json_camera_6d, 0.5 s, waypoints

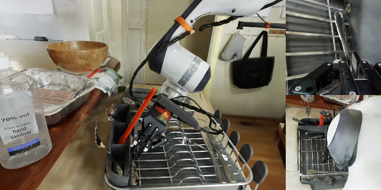R -20 172 553, -54 82 -17, -80 -57 -21, 18. Camera 472, 3 -89 -45
{"arm": {"position": [-0.020, 0.172, 0.553], "rotation": [0.267, -0.027, -0.963, -0.798, -0.567, -0.205], "gripper": 0.018}}

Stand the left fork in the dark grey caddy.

{"arm": {"position": [-0.026, 0.178, 0.557], "rotation": [0.269, -0.003, -0.963, -0.793, -0.568, -0.220], "gripper": 0.012}}
